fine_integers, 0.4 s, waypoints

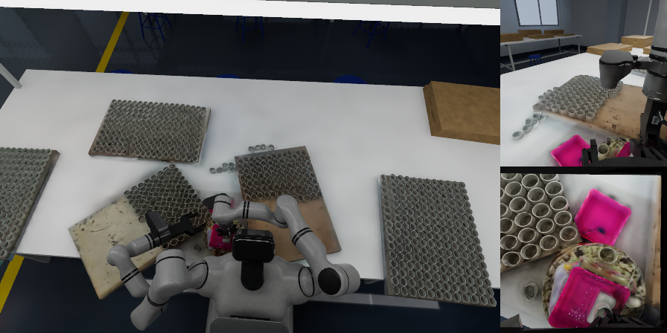R 215 117 111, 0 0 -100, 37 -93 0, 4. L 236 236 210, 57 -68 -46, -76 -64 0, 51. Camera -111 2 1315, 49 3 -87, 6 -100 0
21464,11652,11120,-30843,-5915,18,373,23605,23641,21042,21408,-9959,13075,5076

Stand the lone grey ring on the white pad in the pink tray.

21539,11548,9887,-30846,-5930,32,0,23598,23647,21038,21407,-9962,13070,5003
